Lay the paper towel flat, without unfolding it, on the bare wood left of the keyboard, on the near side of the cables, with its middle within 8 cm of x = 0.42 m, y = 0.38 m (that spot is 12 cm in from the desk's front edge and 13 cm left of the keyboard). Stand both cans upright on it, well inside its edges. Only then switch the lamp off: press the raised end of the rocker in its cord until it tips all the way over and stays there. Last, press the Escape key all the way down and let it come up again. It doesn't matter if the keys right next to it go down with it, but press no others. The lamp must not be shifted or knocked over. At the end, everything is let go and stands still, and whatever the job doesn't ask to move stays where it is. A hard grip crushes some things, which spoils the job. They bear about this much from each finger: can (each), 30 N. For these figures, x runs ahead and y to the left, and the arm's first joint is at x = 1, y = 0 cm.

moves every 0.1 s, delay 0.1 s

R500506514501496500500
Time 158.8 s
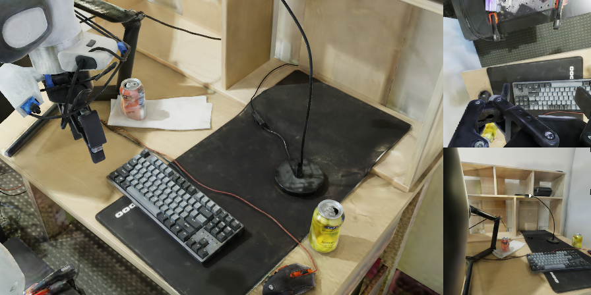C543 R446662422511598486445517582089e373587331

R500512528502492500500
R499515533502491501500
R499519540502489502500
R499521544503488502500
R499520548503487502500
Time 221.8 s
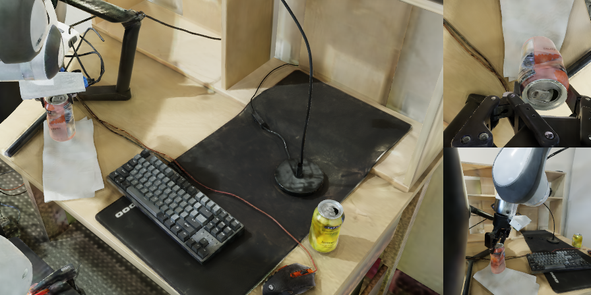C543 R402710516492597525403498477063e420583404

R500524496
R502519497
R502515497
R502512497
R502511498
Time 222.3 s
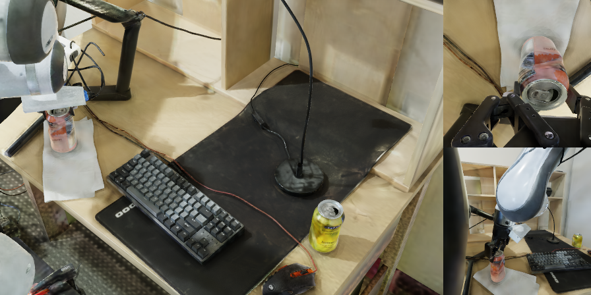C543 R401719516492597525403498478063e421586409

R502511498
R502511498
R502509498
R501506498
R501503498
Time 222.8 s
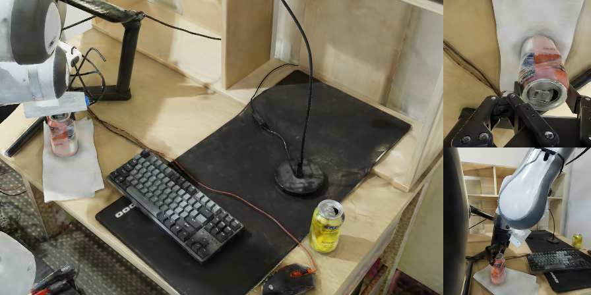C543 R401722516493597525403498478063e422588411

R501501499
R502500499
R502500499
R502500499
R501500498
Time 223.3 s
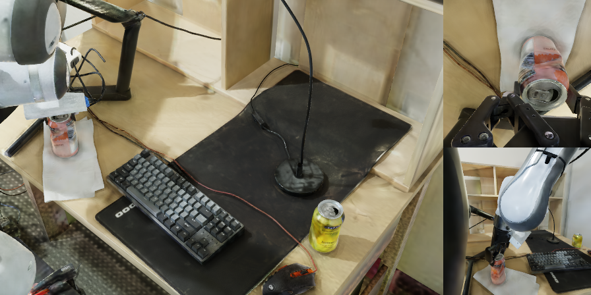C543 R401723516493597525403499477063e421588412

hold
hold
R500500498
R500500498
R500500498
R500500498
R500500498
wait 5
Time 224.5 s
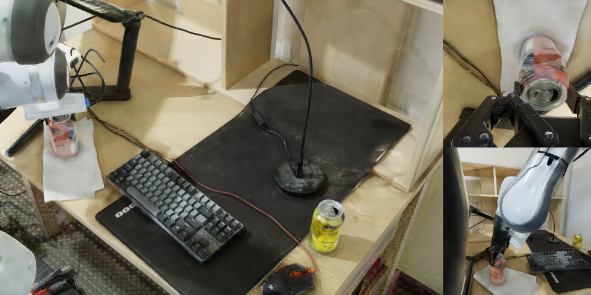C543 R401723516494596526403500477063e421588412

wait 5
R501499499499500500525
R501499499499500500525
R501499500500500500523
R501499500500500500514
R501499500500500500505
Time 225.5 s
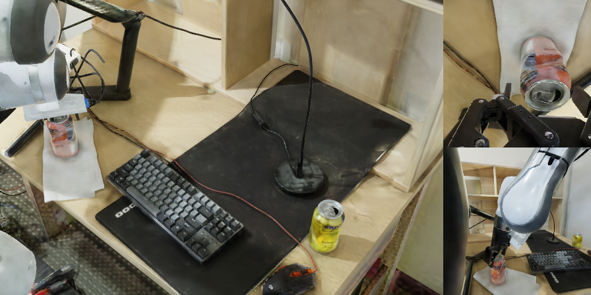C543 R401723515494597525403500477086e421588412

hold
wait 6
R501479500
R501459500
R512454493499501500500
R524456485499502500500
